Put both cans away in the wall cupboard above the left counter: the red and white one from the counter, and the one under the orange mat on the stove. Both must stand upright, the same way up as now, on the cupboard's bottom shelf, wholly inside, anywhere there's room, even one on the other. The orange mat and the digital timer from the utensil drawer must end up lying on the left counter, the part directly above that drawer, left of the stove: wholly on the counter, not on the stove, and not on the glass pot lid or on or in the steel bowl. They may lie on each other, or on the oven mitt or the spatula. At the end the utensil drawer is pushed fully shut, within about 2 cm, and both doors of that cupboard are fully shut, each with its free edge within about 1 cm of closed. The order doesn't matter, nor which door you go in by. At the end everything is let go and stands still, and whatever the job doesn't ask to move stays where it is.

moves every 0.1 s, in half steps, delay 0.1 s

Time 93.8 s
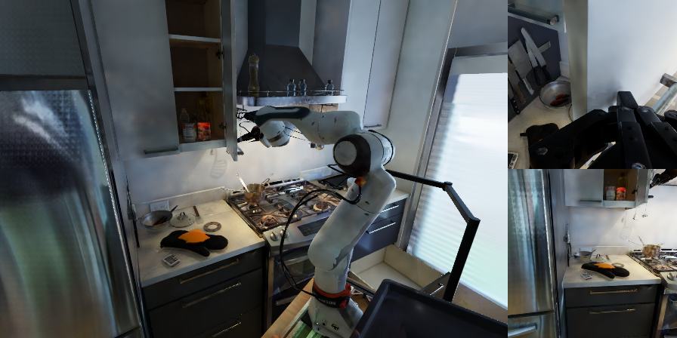C519 R473567556423539551555499584001e580545426

R361506485499510502500
R358500505500510504500
R354496521502510505500
R351494537504512506500
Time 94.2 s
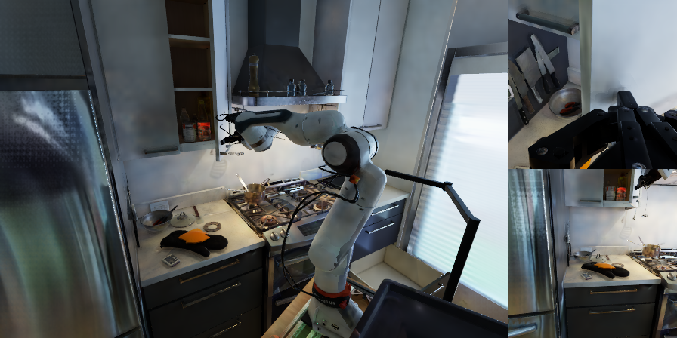C519 R453569553424539552556499583001e570545431

R350494547505512509500
R351494561507512509500
R352492572507512509500
R358490585508512512500
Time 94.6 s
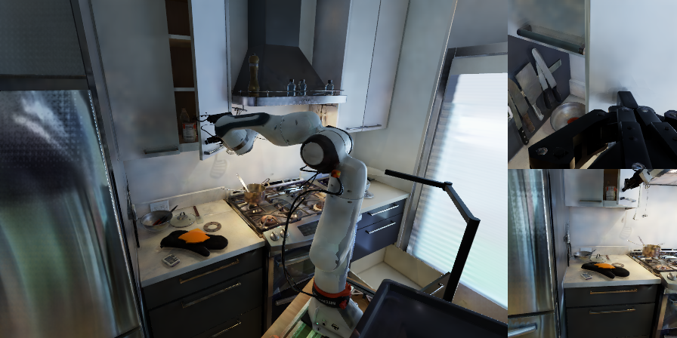C519 R433569558424536554558499582001e554547440

R362488596508512512500
R374486600508512512500
R384486602508512512500
R405484591508512512500
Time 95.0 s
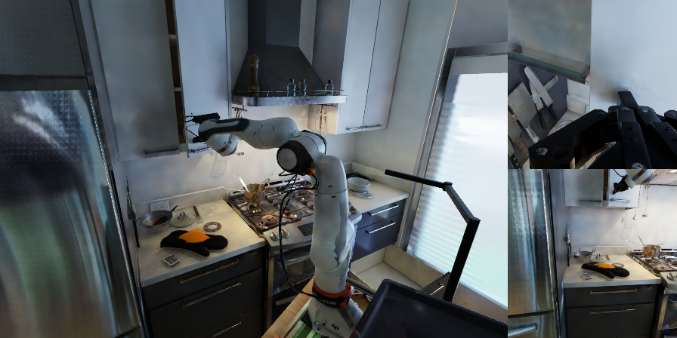C519 R416570570425533557560499580001e538554450

R422484581508510512500
R442482563507510509500
R458480550507508509500
R469478539505506509500
